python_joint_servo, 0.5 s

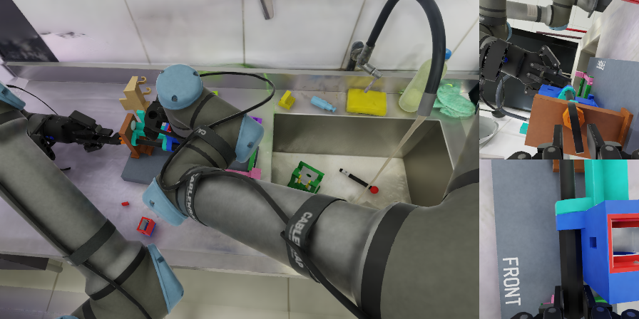R joints -29 -115 -99 -47 84 -24, 458 183 347, 19 11 -98, 98 -12 17, 21. L joints -41 -141 -79 -140 54 255, 487 429 344, -11 -99 0, -25 3 -97, 25. Camera 73 10 1020, 47 8 -88, 9 -100 -4
right.servo_j([-0.512, -2.011, -1.725, -0.812, 1.471, -0.410])
right.gripper.move(0.021)
left.servo_j([-0.709, -2.456, -1.386, -2.448, 0.942, 4.458])
left.gripper.move(0.025)

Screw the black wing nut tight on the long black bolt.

right.gripper.move(0.000)
left.servo_j([-0.702, -2.467, -1.370, -2.455, 0.947, 4.458])
left.gripper.move(0.026)
